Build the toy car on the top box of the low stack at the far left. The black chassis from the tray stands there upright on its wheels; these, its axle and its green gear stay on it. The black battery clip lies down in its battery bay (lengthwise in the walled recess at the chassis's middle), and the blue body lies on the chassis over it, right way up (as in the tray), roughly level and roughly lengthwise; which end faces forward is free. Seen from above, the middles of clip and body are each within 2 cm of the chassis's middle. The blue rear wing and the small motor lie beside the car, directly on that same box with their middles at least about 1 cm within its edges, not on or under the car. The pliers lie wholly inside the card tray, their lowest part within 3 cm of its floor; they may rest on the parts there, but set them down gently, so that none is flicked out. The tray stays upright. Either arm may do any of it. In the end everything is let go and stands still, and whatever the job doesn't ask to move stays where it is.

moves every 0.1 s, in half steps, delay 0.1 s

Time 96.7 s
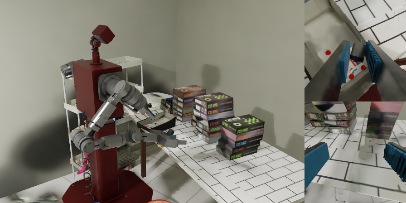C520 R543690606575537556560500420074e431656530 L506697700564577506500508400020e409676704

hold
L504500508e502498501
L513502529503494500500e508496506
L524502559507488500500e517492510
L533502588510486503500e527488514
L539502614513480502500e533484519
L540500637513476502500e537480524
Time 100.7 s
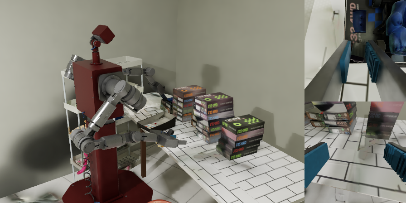C520 R543690606575537556560500420074e431656530 L530698800550581529550500413020e445627735

L498500503500500500506
hold
hold
hold
hold
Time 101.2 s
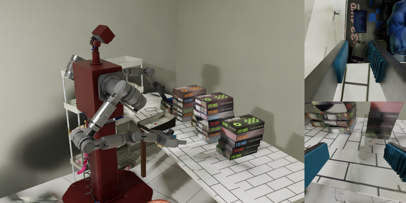C520 R543690606575537556560500420074e431656530 L530698800550581529550500413026e445627735

L497496500e501502496
L496484499e503504485
L491470496e505506476
L486462492502500501500e507508466
L481456489e507508463
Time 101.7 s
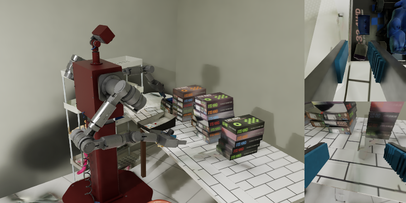C520 R543690606575537556560500420074e431656530 L527692801550581530550501414026e446628732

L477456484e505508462
L476460482e505506466
L478472482498500499500e503504472
L488484486e502502484
L496494495e501500496
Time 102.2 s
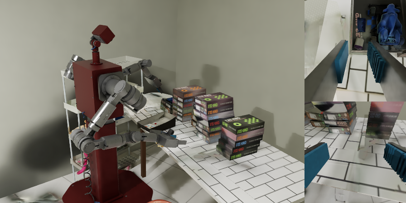C520 R543690606575537556560500420074e431656530 L521682797550581530551501414026e447629724

hold
hold
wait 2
R500502503e502502501
R500506510504502505500e506510505
R501510523509502511500e511520508
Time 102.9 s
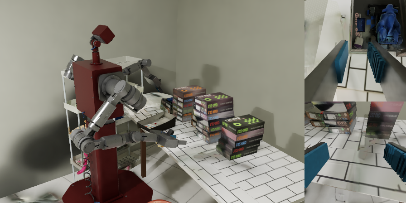C520 R543691607574537555559502419074e432657531 L521682797550581530551501414026e447629723

R502516536512502514500e519528514
R501518547514504518500e525536520
R497522559516504522500e531542525
R495520573519502526500e541548529
R489522581516500529500e547550534
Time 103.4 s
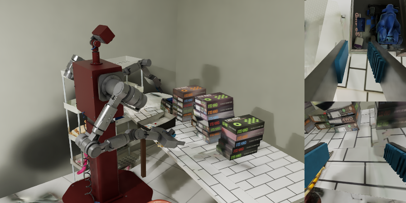C520 R542696621568543559554524420074e440667536 L521682797550581530551501414026e447629723

R482520590515498531500e552552540
R473516599515496531500e559550545
R466514601512494531500e564546548
R458512603507490532500e572544554
R454508595502490531500e577540558
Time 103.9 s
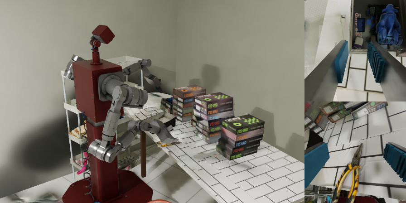C520 R534702647550554567546549426074e456679549 L521682797550581530551501414026e447629723

R448508586497490528500e577530560
R448506576492490524500e579524562
R450504563488490521500e584516565
R454508543481490513500e583508562
R465506529477492508500e582500564
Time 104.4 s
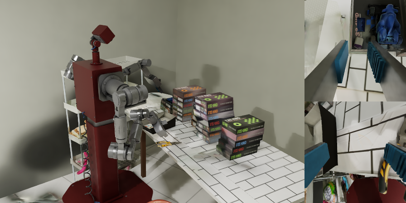C520 R519704667529571564541551424074e480685567 L521682797550581530551501414026e447629723

R479504515475496504500e582492564
R491504499472500497500e577486560
R505500486471502492500e572480557
R515496479473504490500e566476552
R527488473475508487500e563472550
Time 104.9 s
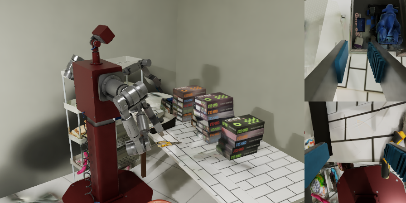C520 R517705665531584545541531414074e497682581 L521682797550581530551501414026e447629723

R533486467474510484500e554470544
R536482467478510482500e548470539
R537476470483510483500e541472532
R533478472484510484500e532474528
R529480477488508486500e525478523
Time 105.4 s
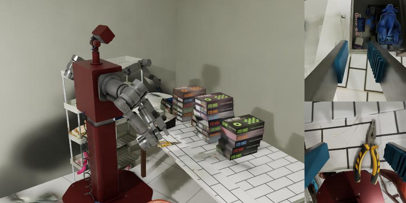C520 R526701656548585524535507407074e509675591 L521682797550581530551501414026e447629723

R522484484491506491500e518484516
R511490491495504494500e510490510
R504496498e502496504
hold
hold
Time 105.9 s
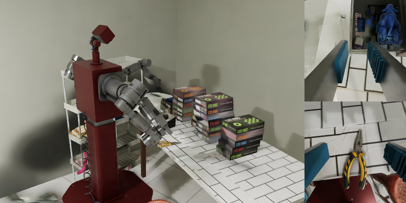C520 R529699654553583518532500405074e511673592 L521682797550581530551501414026e447629723

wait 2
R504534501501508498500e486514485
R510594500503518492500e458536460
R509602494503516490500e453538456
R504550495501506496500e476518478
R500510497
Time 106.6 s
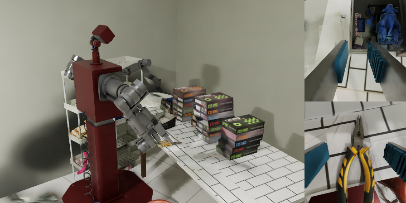C520 R530715653558580514523500403074e506678587 L521682797550581530551501414026e447629723

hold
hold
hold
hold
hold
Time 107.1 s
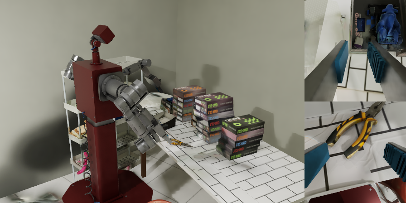C520 R531715653558580514523500403074e505678587 L521682797550581530551501414026e447629723

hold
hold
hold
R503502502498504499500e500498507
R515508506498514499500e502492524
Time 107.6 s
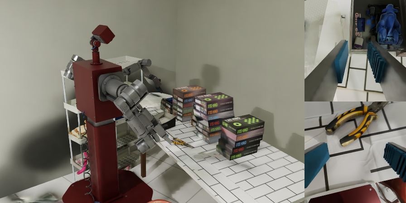C520 R531715653559580513522500402074e506677589 L521682797550581530551501414026e447629723

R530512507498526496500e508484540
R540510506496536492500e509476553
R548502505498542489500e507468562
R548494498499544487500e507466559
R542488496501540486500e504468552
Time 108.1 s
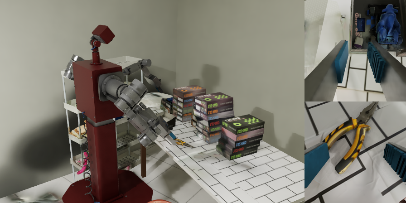C520 R544716654566574487483498402074e507671601 L521682797550581530551501414026e447629723

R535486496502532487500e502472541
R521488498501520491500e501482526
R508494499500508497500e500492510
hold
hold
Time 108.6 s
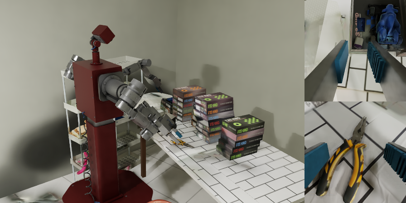C520 R548715653567571479470500405074e508667607 L521682797550581530550501414026e447629723

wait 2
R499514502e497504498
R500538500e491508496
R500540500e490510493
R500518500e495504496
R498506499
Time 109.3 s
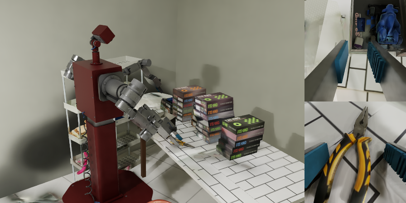C520 R548720653567571479470500405074e506668607 L521682797550581530550501414026e447629723

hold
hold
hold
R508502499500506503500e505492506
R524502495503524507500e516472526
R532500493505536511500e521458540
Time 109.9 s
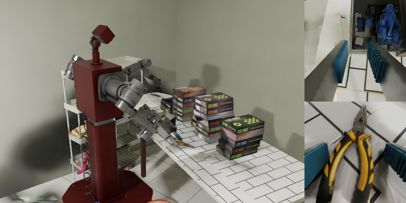C520 R547719654567571479470501405074e506668607 L521682797550581530550501414026e447629723

R500500500500500500500
R500500500500500500500
R497496500
hold
hold
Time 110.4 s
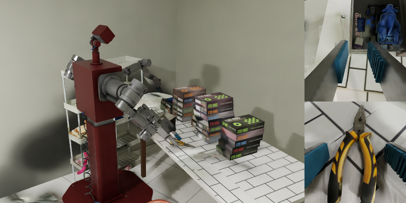C520 R546719654568571480470501405074e506668607 L521682797550581530550501414026e447629723

hold
R500488500500502500500
R501480498500506500500
R507488497500508500500
R512496497500506500500
R512498497500506500500
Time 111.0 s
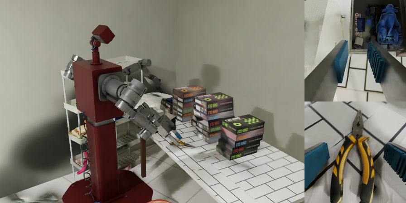C520 R547717653567571477467501406074e507667608 L521682797550581530550501414026e447629723

R511498495500506500500e514486508
R510500497500506500500e517486507
R510500497
R508498496499504502500
R508500496499506502500
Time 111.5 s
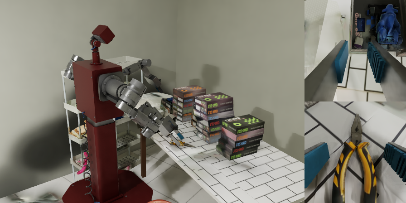C520 R550717652565571473462500408074e509665610 L521682797550581530550501414026e447629723

R507500497
R503504500
R503508500
R503508500e509492501
R501508498e510492503
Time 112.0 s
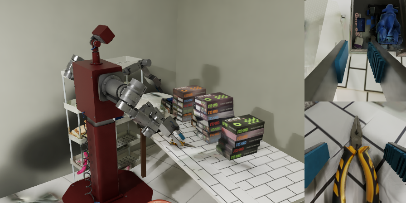C520 R551718652564571472460500408074e509664610 L521682797550581530550501414026e447629723

R501506498
R500506500
R500508500
R500506500
hold
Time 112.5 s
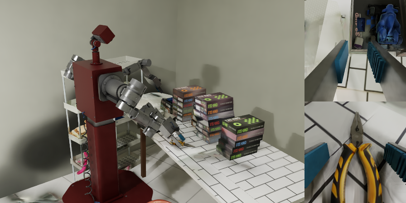C520 R551719652564571472460500408074e510663610 L521682797550581530550501414026e447629723

hold
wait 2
R500500500500500500490
R500500500500500500490
R500500500500500500480
R500500500500500500480
